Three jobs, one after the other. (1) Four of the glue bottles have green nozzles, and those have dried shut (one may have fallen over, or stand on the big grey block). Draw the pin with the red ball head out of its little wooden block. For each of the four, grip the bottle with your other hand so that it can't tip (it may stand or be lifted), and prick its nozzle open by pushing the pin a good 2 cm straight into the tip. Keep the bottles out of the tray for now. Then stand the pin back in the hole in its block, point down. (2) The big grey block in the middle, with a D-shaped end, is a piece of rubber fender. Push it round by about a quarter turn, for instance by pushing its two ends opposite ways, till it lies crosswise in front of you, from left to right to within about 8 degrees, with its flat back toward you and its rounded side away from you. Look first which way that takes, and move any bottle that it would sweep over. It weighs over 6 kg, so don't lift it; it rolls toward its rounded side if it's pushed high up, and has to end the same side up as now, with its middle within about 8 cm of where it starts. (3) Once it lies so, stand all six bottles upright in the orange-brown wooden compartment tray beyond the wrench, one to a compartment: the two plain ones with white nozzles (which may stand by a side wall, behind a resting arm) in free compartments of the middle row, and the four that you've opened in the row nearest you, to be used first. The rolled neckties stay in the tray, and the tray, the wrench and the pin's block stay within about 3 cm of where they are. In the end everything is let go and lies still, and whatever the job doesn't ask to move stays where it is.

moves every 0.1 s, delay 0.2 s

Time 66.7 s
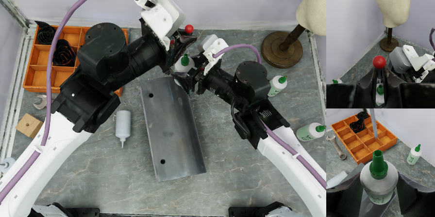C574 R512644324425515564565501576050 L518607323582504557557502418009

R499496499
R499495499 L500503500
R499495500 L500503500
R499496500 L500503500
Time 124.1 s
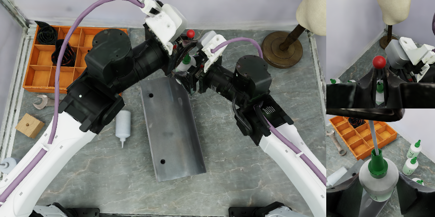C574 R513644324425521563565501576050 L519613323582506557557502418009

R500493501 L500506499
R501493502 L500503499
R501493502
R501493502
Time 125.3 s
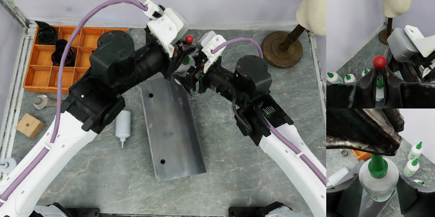C574 R512644324424520562564501577050 L518618323581511557557500418009

R501496501
R501496501
R501496501
R500497501
R500497500 L500496499501500499492
R500497500 L500491499
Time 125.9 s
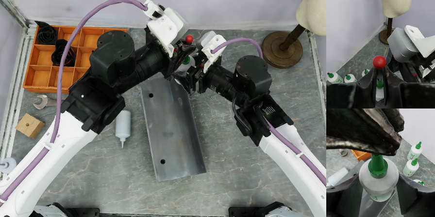C574 R513644324425519563564501577050 L518617323581510557557500418009

R500499500 L500484499503500498492
R500500499500500500490 L500477499504500497492
L500476498504500497492
R500503499 L500473498505500496492
R500508499498500499490 L499472499505500496492
R499512499497499499490 L499471499506500496492
R500514499496499499490 L499470499506500495492
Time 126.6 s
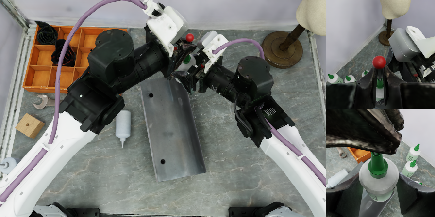C574 R513641324425517564565499576050 L518615322582510557557501418009

R500518499495499498490 L499469500507500495492
R500522497494499498490 L499467500507500494492
R500524497493499498490 L499465499508500494492
R500526497493499497490 L499465499508500494492
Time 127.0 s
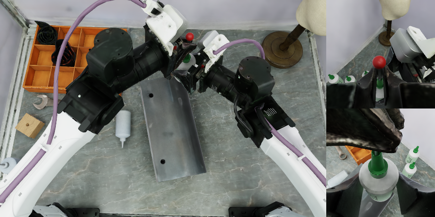C574 R512640324425516564565499576050 L518614322582509557557501418009

R500528497492499497490 L499467500507500494492
R500529496491499497490 L499468500507500494492
R500529496491499497490 L499469500507500494492
R500531496491499496490 L499470500507500495492
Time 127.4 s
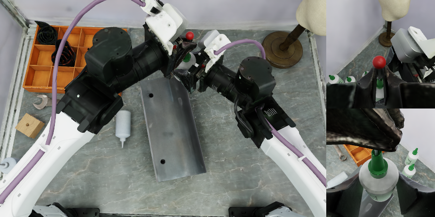C574 R512639324425514564565498576050 L518613322582509557557501418009

R500531497491499496490 L499470500507499495492
R500531497491499496490 L499471500507499495492
R501531497490500496490 L500474501507499495492
R501531497490499496490 L500481501506499496492
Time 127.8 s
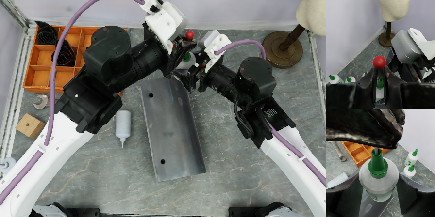C574 R512638324424514564564498576050 L518611322582508557557501418009

R501529497491499497490 L500486502505499496492
R500522498493499498490 L501489502504500497492
R499515500495499498490 L500491501503500498492
R499508501 L500495500
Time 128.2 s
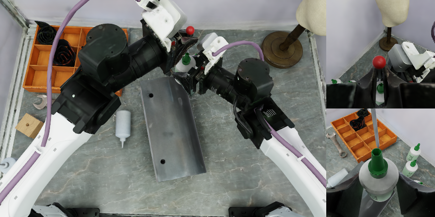C574 R513643323425518564565500576050 L518607322582504557557502418009

R499502501 L500498500
R499496500
R499492500
R498492500
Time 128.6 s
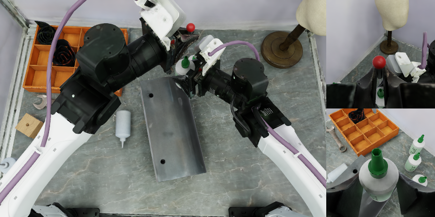C574 R513648323426524563565502576050 L518605322582502557557503418009

R498492500
R498492500
R498493500
R499493500
R499493500
R499493501
R499493501
R499494501
R500497500
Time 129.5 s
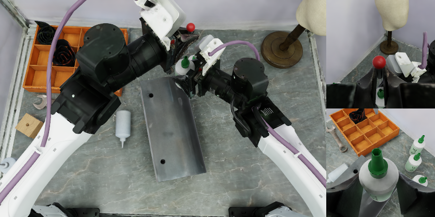C574 R513647323425523562564502576050 L518605322582502557557503418009

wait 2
R511501492501501501490 L491500499500496500492
R523503485 L481499498500492500492
R534510491502505501490 L469506495500488500492
R541517500503508501490 L458512492500484499492
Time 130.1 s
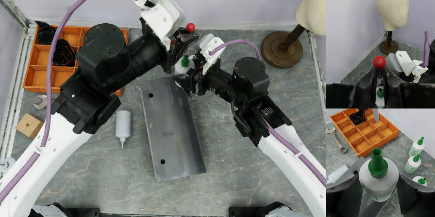C574 R513646323425522563564502576050 L518605322582502558558503418009

R540522512504510502490 L452515492501482499492
R535533518503510501490 L451513496502481498492
R531537520502511502490 L451513499503480497492
R527539522502511502490 L451517500503480497492
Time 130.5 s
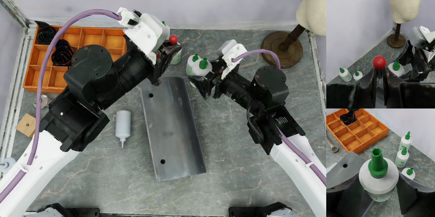C574 R527650324431518571572500570050 L507611318572504569569503427009

R519535518501509502490 L461514502502484498492
R519539517500510501490 L461513503502484498492
R519541517500511501490 L460513502503483497492
R522546519501513501490 L455521499502481498492
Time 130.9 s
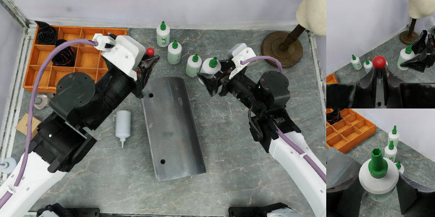C574 R533658329436515576576500565050 L496616316562503579579503438009

R520542516499511501490 L462517500501484498492
R522542517499513501490 L461514501502484497492
R522538520499514501490 L460516501503483497492
R524540523500516501490 L454525499502482498492
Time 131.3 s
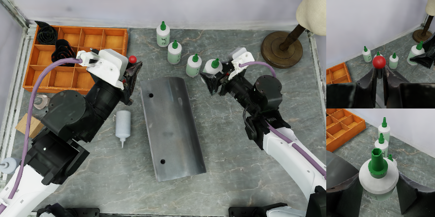C574 R537669334443514581581500558050 L486621315550503587587504450009

R522538518498514500490 L463520499501485498492
R522537515497513500490 L462517500502484498492
R521532514497513499490 L461519499502483498492
R521532517498513499490 L455527498502481498492
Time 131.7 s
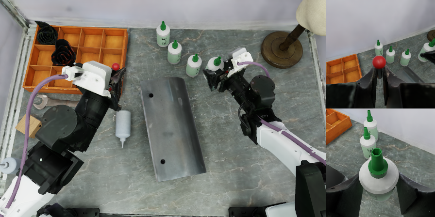C574 R541677341451514586587500549050 L475627314537502593593504463009

R517529513497511499490 L463523499501485499492
R514525510498509500490 L462520499502484498492
R511516507500507500490 L461521499503484498492
R509512507501506501490 L456528497502481499492
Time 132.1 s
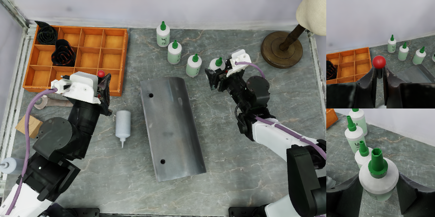C574 R545686344458518589590500543050 L466633313524502597597504476009

R509512505501505501490 L464523498501485499492
R508515504500504500490 L464521498502484499492
R508516502500504500490 L462522497503484499492
R507518501499504500490 L455530495502482499492
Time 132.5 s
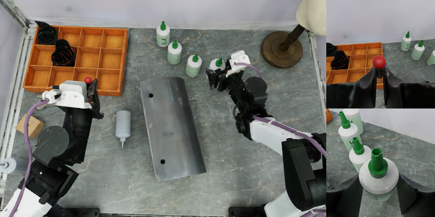C574 R545688346460516590591500541050 L457640312511501599599504489009

R507516500499504500490 L463525496502485499492
R507518499499504500490 L464522496502485499492
R506520499499503500490 L463522496503484499492
R506523498498503500490 L457529494502482500492
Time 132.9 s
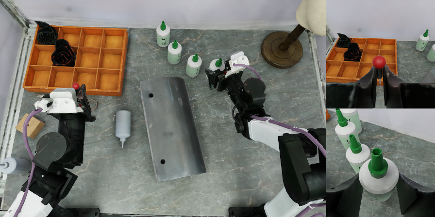C574 R546690347460516590591499540050 L447647311496500600600503504009

R507522497497503500490 L465524495501485500492
R507522496497503500490 L464522494501484500492
R506520496498503500490 L462521494502484500492
R506523496498503500490 L457529493501482500492
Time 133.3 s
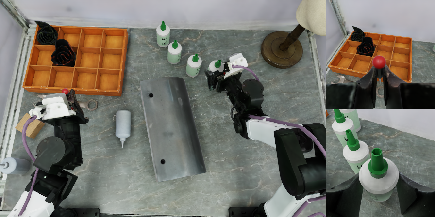C574 R546693347460515590592499540050 L437653310482499598598502518009

R506526495497503500490 L452534492499480501492
R507527494497503500490 L453533492498479500492
R507525494497503500490 L457528492499481500492
R506520494498503500490 L455526490499480500492
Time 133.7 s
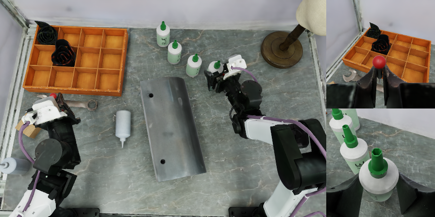C574 R546696348460515591592499540050 L426659309466498594594501534009

R506517493497503500490 L454527489499479499492
R507515493497503500490 L458524489499481499492
R507514493497503500490 L457523488498480498492
R507515492497503500490 L455522487498479497492
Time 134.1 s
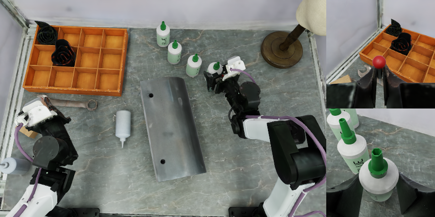C574 R546698348460514591592499540050 L412665308446499584584502554009

R507516492496503500490 L461520487498482497492
R506515493496503499490 L460520487497480496492
R505512496497502499490 L459517487497479496492
R503505499 L465514490498482496492
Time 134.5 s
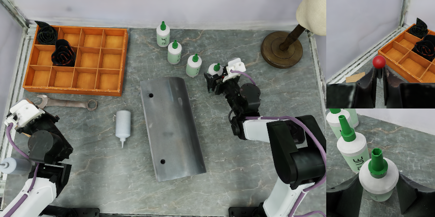C574 R546699347461515591592500539050 L401669305433501574574502567009

R501502500 L462516490497481496492
L462519489496481496492
L468520490495484496492
L471524490495485497492
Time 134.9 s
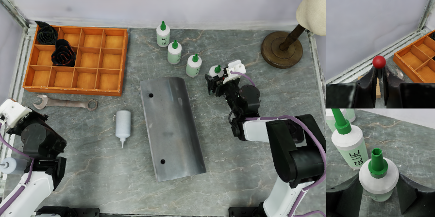C574 R547701346463517591593500538050 L391671303421504561561500579009

L477525491496487497492
L482524493497490498492
L487521494499493498492
L490515494502495499492
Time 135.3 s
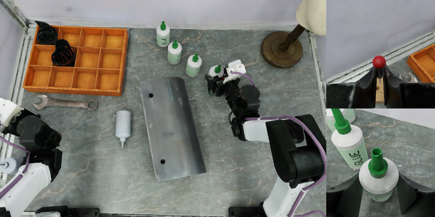C574 R547701346463517591593500538050 L383677302414508550550503586009

L493511495502496499492
L495514494501496499492
L496516493500497499492
L496517492500497499492
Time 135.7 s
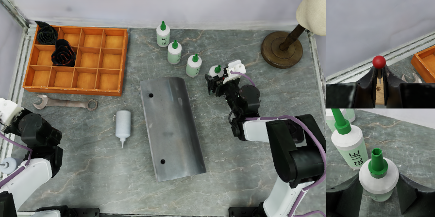C574 R547701346463517591593500538050 L381681302412509547548503588009

L496516491
L496516490
L496518489
L496521489498498499492
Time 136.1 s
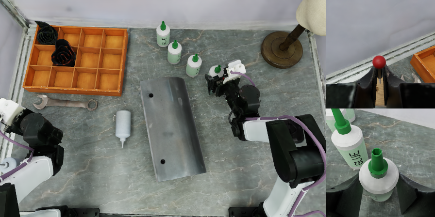C574 R547701346463517591593500538050 L381682303412508547547501588009

L496519489497498499492
L496515489498498499492
L497511489
L497511489
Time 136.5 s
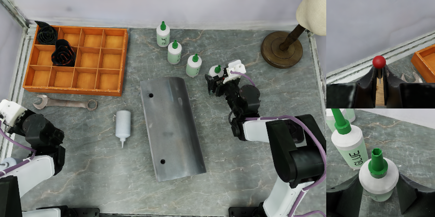C574 R547701346463517591593500538050 L381685303412508547547501588009

L497512489497498499492
L497513489497498499492
L497511490497498500492
L498508494
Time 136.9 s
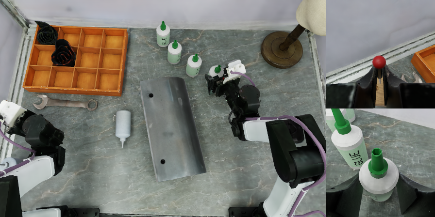C574 R547701346463517591593500538050 L381686302412509546546501589009

L499503497
hold
L499498500
hold
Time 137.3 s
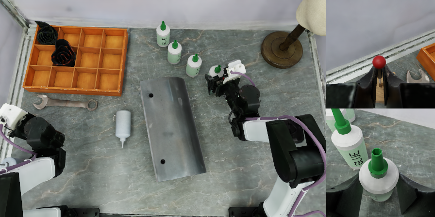C574 R547701346463517591593500538050 L380688300411510545545502589009

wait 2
L500503500
L501506500
L501506500
L502508500
